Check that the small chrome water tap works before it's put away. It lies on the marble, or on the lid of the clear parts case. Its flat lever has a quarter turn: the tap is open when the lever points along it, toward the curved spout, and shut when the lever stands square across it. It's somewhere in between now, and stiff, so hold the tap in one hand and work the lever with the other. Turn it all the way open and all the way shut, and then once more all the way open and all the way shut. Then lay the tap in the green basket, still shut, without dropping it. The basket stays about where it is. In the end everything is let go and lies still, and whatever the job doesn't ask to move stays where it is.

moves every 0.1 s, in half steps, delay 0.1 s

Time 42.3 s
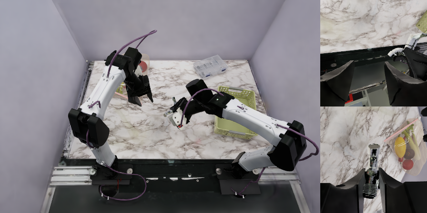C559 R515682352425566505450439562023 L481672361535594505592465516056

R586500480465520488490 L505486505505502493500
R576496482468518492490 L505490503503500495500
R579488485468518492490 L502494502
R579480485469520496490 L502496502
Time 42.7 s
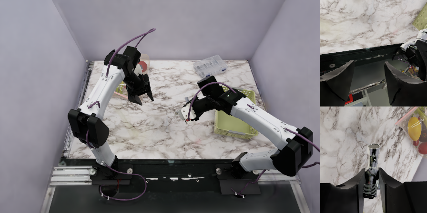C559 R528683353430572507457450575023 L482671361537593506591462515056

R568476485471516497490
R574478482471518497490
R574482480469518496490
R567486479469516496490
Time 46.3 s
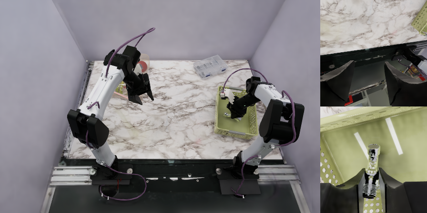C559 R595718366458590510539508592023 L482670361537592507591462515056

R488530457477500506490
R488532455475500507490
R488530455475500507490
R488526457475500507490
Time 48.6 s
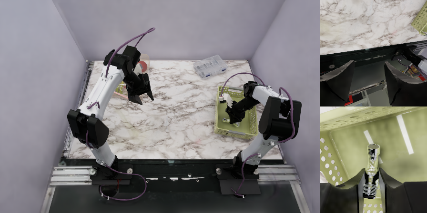C559 R594723360456590499540520590023 L482670361537592507591462515056

R500512510
R500514512
R500514510
R500512510
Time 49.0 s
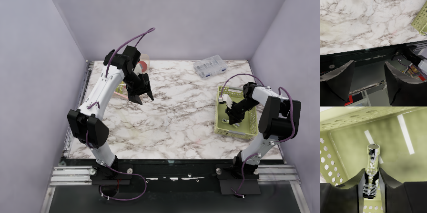C559 R594724360456590499540520590023 L482670361537592507591462515056

R500512510
R500512510
R500500500500500500490
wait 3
R500500500500500500514
R500500500500500500512
R500500500500500500511
hold
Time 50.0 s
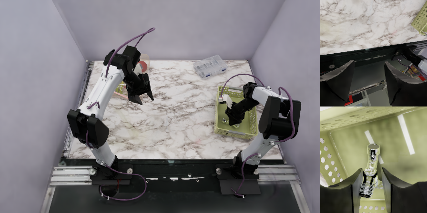C559 R594724359456590499540520589035 L482670361537592507591462515056

hold
hold
R502488502500500500515
R502476502500500500515
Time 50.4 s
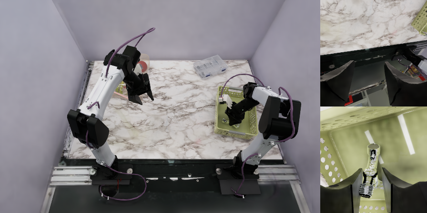C559 R594724359456590499540521589039 L482670361537592507591462515056

R507448503502500500511
R512422508
R517394513506500499500
R518376507506500499500
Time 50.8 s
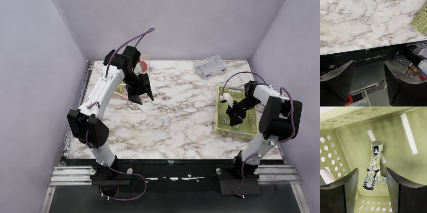C559 R595718360456590498540522589049 L482670361537592507591462515056

R514386499
R508402490
R503432485
R502450487
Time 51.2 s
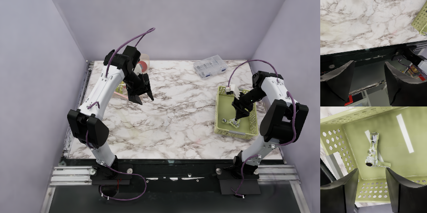C559 R597704361456590499541521589049 L482670361537592507591462515056

R502468491
R502474498
R503478504508498497500
R503480508508498497500
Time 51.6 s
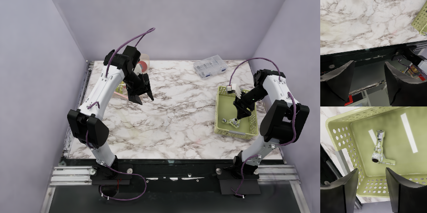C559 R597702359455589496540524588049 L482670361537592507591462515056

R504480509509498496500
R504480509509498496500
R503482508508498497500
R503488504506498497500
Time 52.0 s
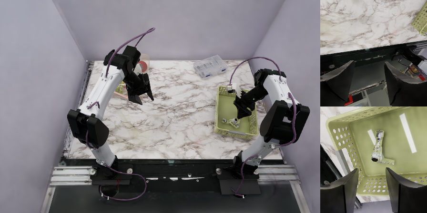C559 R597700360455589499540521589049 L482670361537592507591462515056

R502496502
hold
hold
hold
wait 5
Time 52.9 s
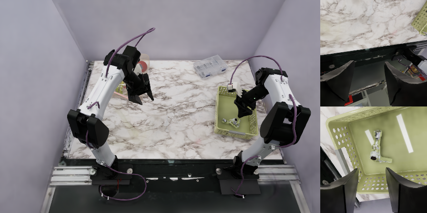C559 R597699360456590500540520590049 L482670361537592507591462515056

hold
hold
hold
hold
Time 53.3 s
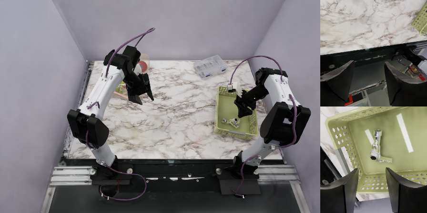C559 R597699360456590500540520590049 L482670361537592507591462515056

hold
hold
hold
hold
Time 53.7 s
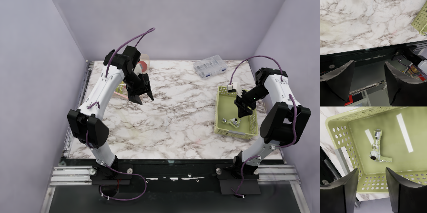C559 R597699360456590500540520590049 L482670361537592507591462515056

hold
hold
hold
hold
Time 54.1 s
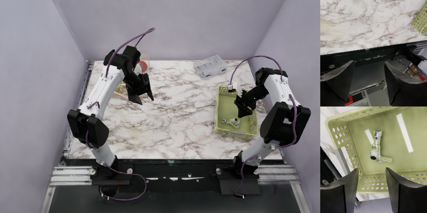C559 R597699360456590500540520590049 L482670361537592507591462515056

done
